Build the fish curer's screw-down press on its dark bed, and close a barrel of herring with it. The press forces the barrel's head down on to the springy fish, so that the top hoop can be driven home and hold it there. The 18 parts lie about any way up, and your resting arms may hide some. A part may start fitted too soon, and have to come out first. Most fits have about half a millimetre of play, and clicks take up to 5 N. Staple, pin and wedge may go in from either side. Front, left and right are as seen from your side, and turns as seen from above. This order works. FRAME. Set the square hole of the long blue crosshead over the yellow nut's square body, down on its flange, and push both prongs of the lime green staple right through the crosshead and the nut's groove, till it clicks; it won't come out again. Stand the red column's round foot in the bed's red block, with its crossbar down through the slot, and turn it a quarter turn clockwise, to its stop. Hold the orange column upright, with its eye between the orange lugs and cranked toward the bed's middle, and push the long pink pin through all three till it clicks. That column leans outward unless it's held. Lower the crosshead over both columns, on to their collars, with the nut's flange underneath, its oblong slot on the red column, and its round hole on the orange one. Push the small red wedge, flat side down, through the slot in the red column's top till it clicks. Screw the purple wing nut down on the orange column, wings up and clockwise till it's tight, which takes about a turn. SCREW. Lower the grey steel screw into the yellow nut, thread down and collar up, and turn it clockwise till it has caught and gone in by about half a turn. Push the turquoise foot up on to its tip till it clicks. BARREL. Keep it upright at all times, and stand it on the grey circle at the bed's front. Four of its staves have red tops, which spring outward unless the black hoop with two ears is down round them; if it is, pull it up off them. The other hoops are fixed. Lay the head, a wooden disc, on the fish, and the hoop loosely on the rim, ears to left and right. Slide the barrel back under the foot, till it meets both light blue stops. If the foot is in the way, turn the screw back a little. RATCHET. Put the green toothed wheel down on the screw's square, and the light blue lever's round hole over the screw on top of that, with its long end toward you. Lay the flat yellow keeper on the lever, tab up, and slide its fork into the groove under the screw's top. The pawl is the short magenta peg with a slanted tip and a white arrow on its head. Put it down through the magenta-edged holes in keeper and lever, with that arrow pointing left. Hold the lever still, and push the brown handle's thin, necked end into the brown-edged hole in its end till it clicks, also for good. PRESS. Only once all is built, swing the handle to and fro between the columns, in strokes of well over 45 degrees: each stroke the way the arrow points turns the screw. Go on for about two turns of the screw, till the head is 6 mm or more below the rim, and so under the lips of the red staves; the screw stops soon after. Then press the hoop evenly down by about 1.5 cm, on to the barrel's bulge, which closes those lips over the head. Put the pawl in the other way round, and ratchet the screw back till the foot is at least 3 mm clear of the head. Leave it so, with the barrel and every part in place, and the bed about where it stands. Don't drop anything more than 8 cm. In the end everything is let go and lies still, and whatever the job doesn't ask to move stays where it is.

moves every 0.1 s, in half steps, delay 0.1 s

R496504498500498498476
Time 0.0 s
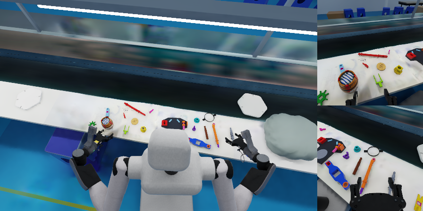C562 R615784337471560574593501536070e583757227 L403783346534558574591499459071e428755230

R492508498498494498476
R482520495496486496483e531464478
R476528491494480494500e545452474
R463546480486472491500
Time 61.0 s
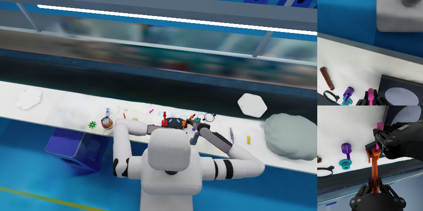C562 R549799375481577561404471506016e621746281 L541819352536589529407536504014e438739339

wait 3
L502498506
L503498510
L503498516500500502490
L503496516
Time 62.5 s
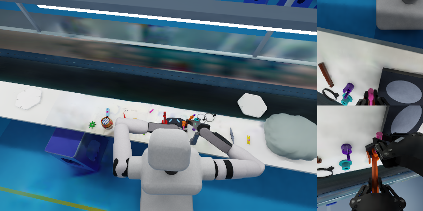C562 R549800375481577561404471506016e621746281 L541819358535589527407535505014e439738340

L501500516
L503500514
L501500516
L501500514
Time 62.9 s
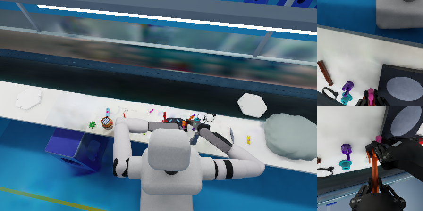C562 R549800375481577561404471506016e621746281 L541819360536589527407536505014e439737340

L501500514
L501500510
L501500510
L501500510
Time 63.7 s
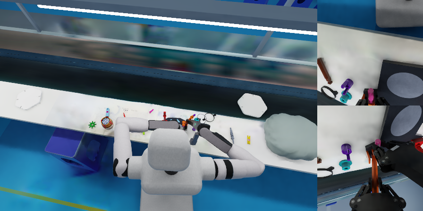C562 R549800375481577561404471506016e621746281 L542819363535589527407535505014e440737340

L499494512
L501498516500500500490
L503500516498502500490
L503500516
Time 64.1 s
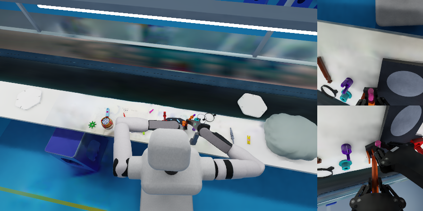C562 R549800375481577561404471506016e621746281 L542819364535589527407535506014e440736340

L503500514
L501498512504496500490
L500496508
L500496508
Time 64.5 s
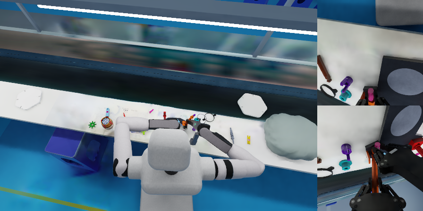C562 R549800375481577561404471506016e621746281 L542819365535589528407535505014e440736341

L500496508
L500496508
L500496508
L500496508
L500498508
L500498506
L500498506
L500498504
L500498504502500500514
L500498504502500500508
L500500502500500500505
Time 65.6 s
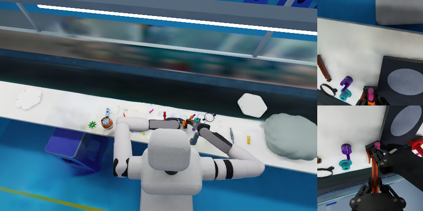C562 R549800375481577561404471506016e621746281 L542819366535589529407535505019e440736341

L500504494
L500504494
L500502496
hold
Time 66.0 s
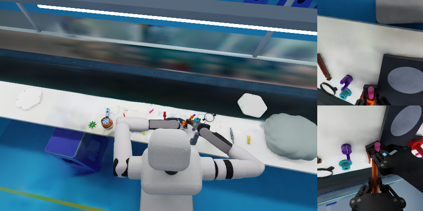C562 R549800375481577561404471506016e621746281 L542819366535589529407535505022e440736341

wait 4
L498494496
L494488492
L485460483499504486500
L479438479499508474500
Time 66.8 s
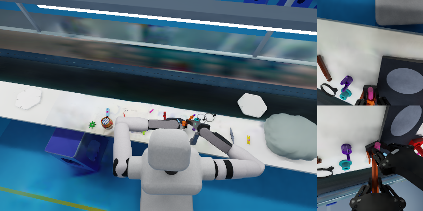C562 R549800375481577561404471506016e621746281 L541816364539588528408539506022e434735339

L435442487490492470525
L404452497481476473525
L380464502475466477517
L380466504473464479500e379490410
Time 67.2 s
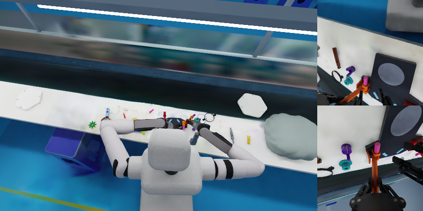C562 R549800375481577561404471506016e621746281 L528807362551582524416554494044e416732332

L376468504473464481500e391486401
L378468504473462479500
L382472504473462481500
L386476504471464481500
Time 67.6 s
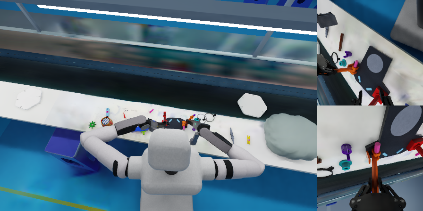C562 R549800375481577561404471506016e621746281 L501800362558579521433561458046e394727312

L396482503471464481500
L400488507471464483500
L410494505469466486500
L416496506467466486500
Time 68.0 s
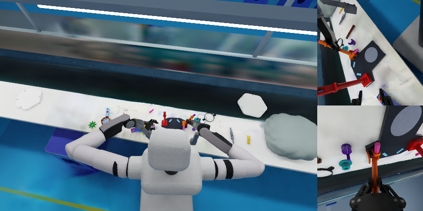C562 R549800375481577561404471506016e621746281 L485797362563575519452557433046e385720299

L422502504467466484500e486484455
L422506504467466486500e488486459
L420518500465466486500
L418522500465468486500
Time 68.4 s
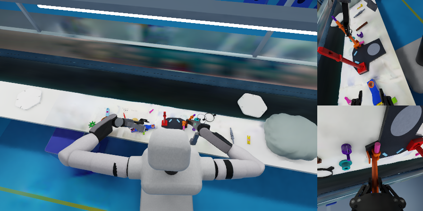C562 R549800375481577561404471506016e621746281 L470796363568571517478543412046e382716291

L410538499465470486500
L406548497465470486500
L408558495465472488500
L414558496467474490500
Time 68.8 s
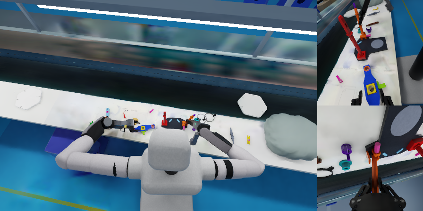C562 R549800375481577561404471506016e621746281 L453803363573566515502520402046e382715289

L432550495474480491500
L446540497480484493500
L466528498486490497500
L478518497490494499500
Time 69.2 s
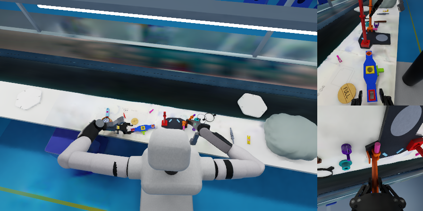C562 R549800375481577561404471506016e621746281 L440811362575564514516503401046e382718290

L492508498
L498504498
L502502498
hold
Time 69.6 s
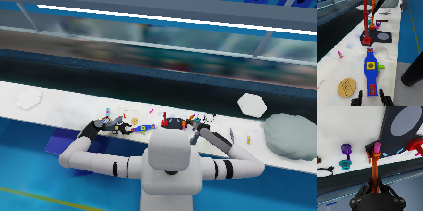C562 R549800375481577561404471506016e621746281 L438813362576564514518500402046e383719291

L502500498
L502500498
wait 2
L506504498
L510510499
L520520501
L526528501
L526528501
L522524503
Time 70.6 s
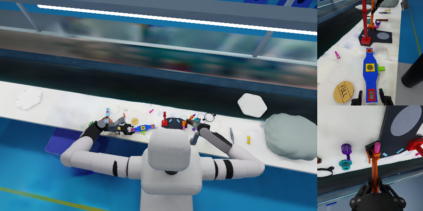C562 R549800375481577561404471506016e621746281 L443817362576564513518499402046e384722293

L516518503
L512514503
L504508502
hold
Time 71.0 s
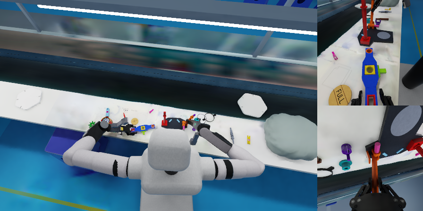C562 R549800375481577561404471506016e621746281 L446820362576564513518499402046e385724294

L498502500500500500460
L496502500500500500460
L498502500500502500467
L498500500500500500473
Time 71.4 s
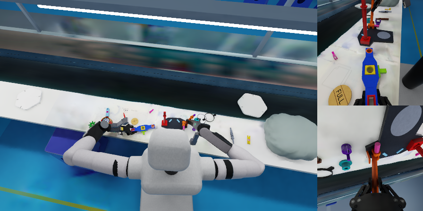C562 R549800375481577561404471506016e621746281 L446820363576564513518499402028e385724294

L500500500500500500473
L500500500500500500473
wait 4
R498500500500500498490
R494498500500500494490
R492498500499500490490
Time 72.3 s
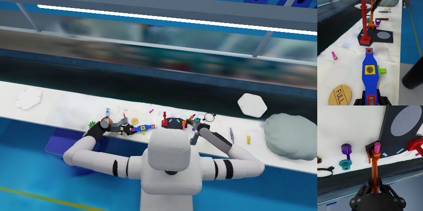C562 R548800375482577561404473506016e620747282 L446820363576564513518499402028e385724294

R492496500499500490490
R492496500499500490490
R494498500502498494490
R494498500502498492490
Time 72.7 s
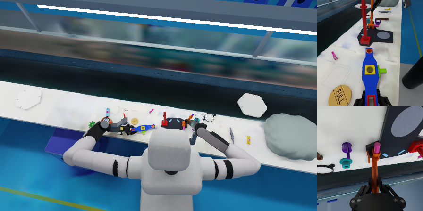C562 R547799375486578561403478506016e618749284 L446820363576564513517499402028e385724294

R492498500499500490490
R490498501499500490490
R492498500500500492490
R494498500500500492490
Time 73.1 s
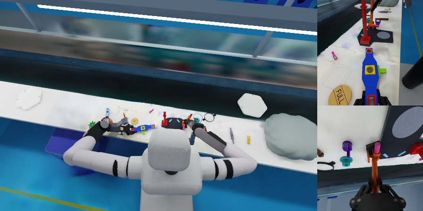C562 R546799375491579561401484506016e615752286 L446820363576564513517499402028e385724294

R492498502499500490490
R492498502499500490490
R492498502499500490490e489504525
R492498500499500490490e489502527
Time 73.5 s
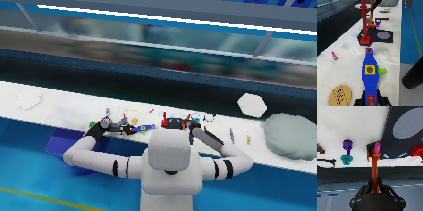C562 R545799375496579561401491506016e612754290 L446820363576564513517499402028e385724294

R492498502500500492490
R494498502500500492490
R494500502500500494490
R496498502500500494490
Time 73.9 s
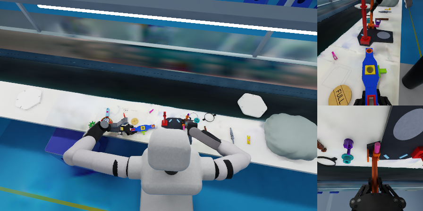C562 R544799375501580560400497506016e612752296 L446820363576564513517499402028e385724294

R498498502
R498498502500496494490e512462535
hold
hold
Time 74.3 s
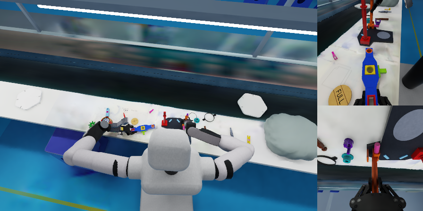C562 R543798375503580560400499506016e614745303 L446820363576564513517499402028e385724294

hold
Re503486514
Re503486514
hold
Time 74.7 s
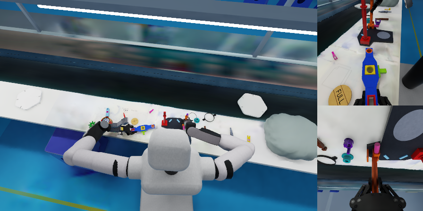C562 R543798375503580560400499506016e615744304 L446820363576564513517499402028e385724294

hold
hold
hold
L500492500
L500484500
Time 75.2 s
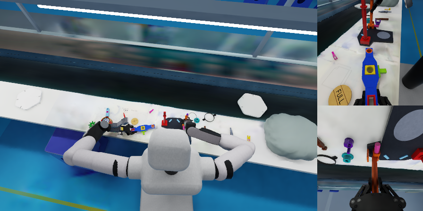C562 R543798375503580560400500506016e615743305 L446820362576564513518499402028e384723294

R498500500 L500462502
L502442504
Re501486514 L514418499504500500490
Re503484516 L526406491506498500490
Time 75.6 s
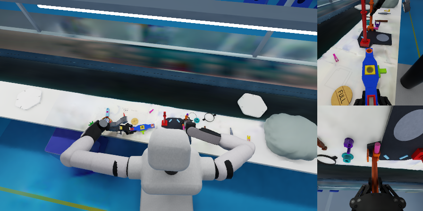C562 R543798375503580560400500506016e615743305 L446813362575565512518498402028e383719291

L547394480510498495490
R500500500502500498490 L561392471510498495490
L568388462510498497490
L568388462512498497490
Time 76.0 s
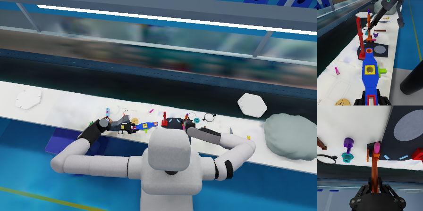C562 R543798375503580560400500505016e615741306 L454794357575563517520503402028e380708282

R500498500e501480518 L575390470512500495490
Re501478520 L579394478510500493490
L590398495510504491490
L596406505509506490490
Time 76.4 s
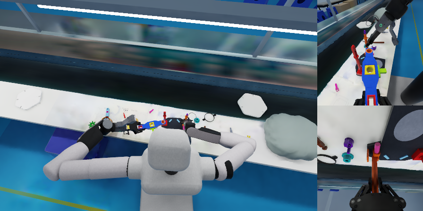C562 R543798375504580560400501505016e615739308 L470772352577560522521508403028e380702276

L604418527505510490490
L608430539502514494490
Re501480516 L607450561498520500490
Re501478518 L604468575496524504490
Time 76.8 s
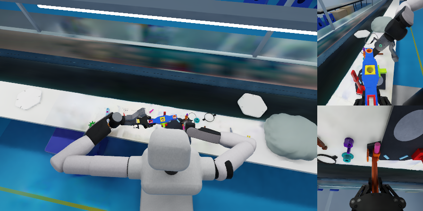C562 R543798375504580561400500506016e615738309 L488761357580558516515507401028e382710287

L599480589492526506490e584616660
L597486591490526509490e608594659
L573504566490516501490
L544522540496510500490
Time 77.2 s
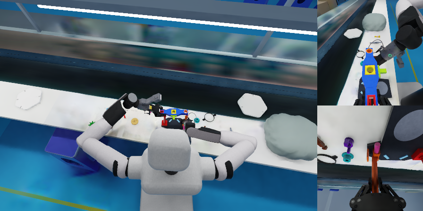C562 R543798375504579561400501505016e616736310 L505760373577563498497501400028e395728315

Re499480516 L515528517
Re499478518 L506520506
L502508500
hold
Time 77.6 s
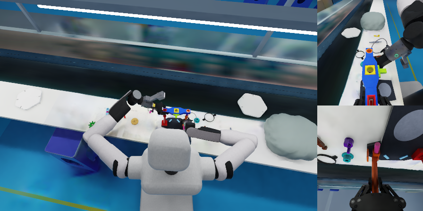C562 R543798375504579561400501505016e616734312 L509765376577564495494499400028e401730321

L502496500
L502496500
L502496500
L502496500
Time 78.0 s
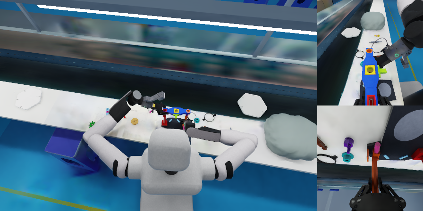C562 R543798375504579561400501505016e616734312 L509765376577564495494499400028e401730321

hold
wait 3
L500502500
L498506502
L496508502500502500490
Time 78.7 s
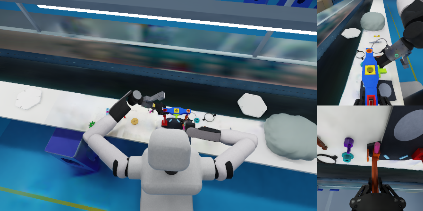C562 R543798375504579561400501506016e616733312 L509765376577563495494500400028e401730321

L496512502
L498512500
L498512500
L498514500
